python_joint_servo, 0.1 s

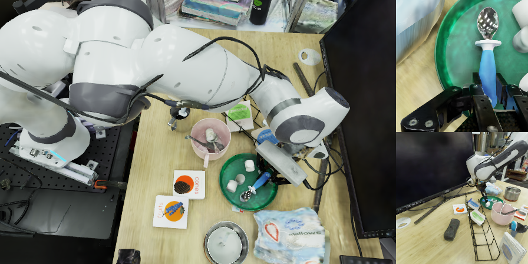R joints -15 53 19 -79 -34 109 -30, 645 -87 19, -29 -30 -91, -72 69 0, 23. Camera 456 -337 797, -3 46 -89, 100 7 0
arm.servo_j([-0.264, 0.918, 0.329, -1.381, -0.595, 1.902, -0.530])
arm.gripper.move(0.023)

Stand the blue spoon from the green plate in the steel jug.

arm.servo_j([-0.275, 0.872, 0.345, -1.394, -0.584, 1.867, -0.542])
arm.gripper.move(0.000)
